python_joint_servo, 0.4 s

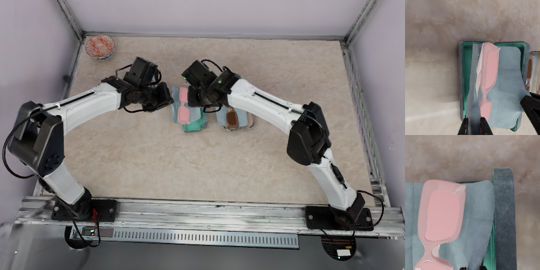R joints 54 137 126 -49 10 46, 369 52 110, 42 28 -86, 15 -96 -24, 8. L joints -30 99 68 -25 13 -48, 357 148 113, 35 -46 -82, 13 -84 53, 8. Camera -149 7 932, 42 3 -91, 3 -100 -1
right.servo_j([0.939, 2.390, 2.193, -0.861, 0.176, 0.798])
right.gripper.move(0.008)
left.servo_j([-0.530, 1.735, 1.182, -0.430, 0.221, -0.834])
left.gripper.move(0.008)

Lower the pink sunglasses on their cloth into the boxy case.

right.servo_j([0.927, 2.402, 2.167, -0.822, 0.145, 0.714])
right.gripper.move(0.000)
left.servo_j([-0.569, 1.756, 1.074, -0.184, 0.226, -0.995])
left.gripper.move(0.000)
